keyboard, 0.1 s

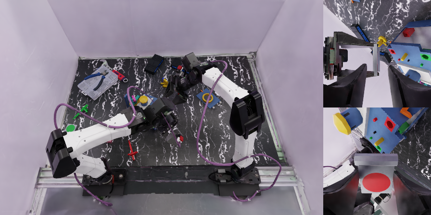R 17 776 484, -72 69 -9, 70 70 -14, 51. L 9 749 414, 45 77 46, -71 62 -34, 31. Camera 962, -1 87 50, 100 1 0

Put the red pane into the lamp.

R> x40 L> d3 f3 w2
